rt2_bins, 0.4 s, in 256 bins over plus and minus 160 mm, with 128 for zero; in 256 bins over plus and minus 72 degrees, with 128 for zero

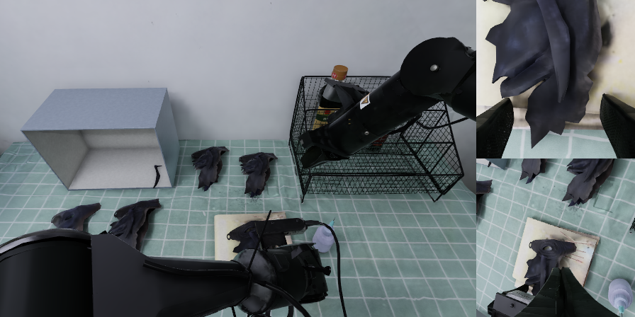R 334 -96 233, 20 43 -88, 35 -87 -35, 0. L 206 -18 34, 29 11 -95, 12 -99 -7, 69. Camera 26 38 561, 69 -2 -72, -2 -100 1

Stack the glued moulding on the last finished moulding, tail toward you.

0 128 128 128 128 128 128 255 128 128 128 128 128 128 108
